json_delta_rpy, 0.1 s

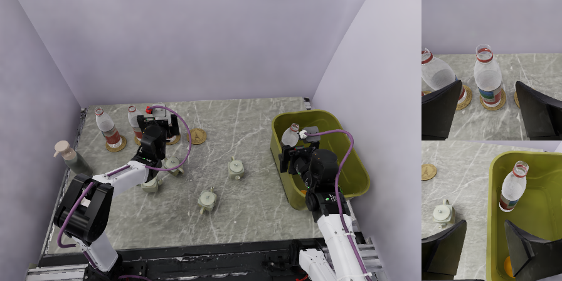R 298 -296 243, 94 9 -34, 11 -99 2, 59. L 498 143 216, 100 0 -5, 0 -100 -1, 84. Camera -124 -5 955, 57 -4 -82, -6 -100 0

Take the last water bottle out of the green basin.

{"right": {"position": {"x": 2.7, "y": -11.6, "z": 4.1}, "rotation": {"roll": 0.4, "pitch": -1.0, "yaw": -1.6}, "grip": 0.71}, "left": {"grip": 1.00}}
